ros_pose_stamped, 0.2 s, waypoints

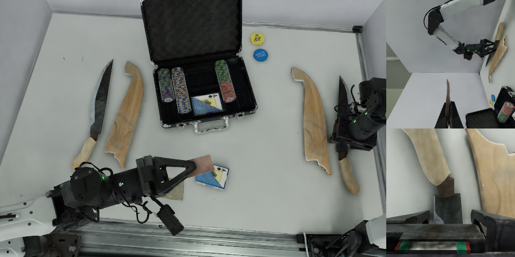R 299 -440 18, -3 1 -100, 30 95 0, 58. L 146 14 291, 28 -96 8, 8 -6 -100, 4. Camera -5 7 851, 38 0 -92, 1 -100 0
right_pose: {position: {x: 0.2993, y: -0.4403, z: 0.0177}, orientation: {x: -0.153, y: -0.988, z: -0.004, w: 0.018}}
right_gripper: {position: 0.0584}
left_pose: {position: {x: 0.1459, y: 0.0143, z: 0.2912}, orientation: {x: -0.077, y: 0.674, z: -0.724, w: 0.123}}
left_gripper: {position: 0.0039}

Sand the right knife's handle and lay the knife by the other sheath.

right_pose: {position: {x: 0.3076, y: -0.4414, z: 0.0099}, orientation: {x: -0.149, y: -0.989, z: -0.005, w: 0.001}}
right_gripper: {position: 0.0593}
left_pose: {position: {x: 0.1440, y: 0.0137, z: 0.2920}, orientation: {x: -0.075, y: 0.673, z: -0.726, w: 0.121}}
left_gripper: {position: 0.0000}
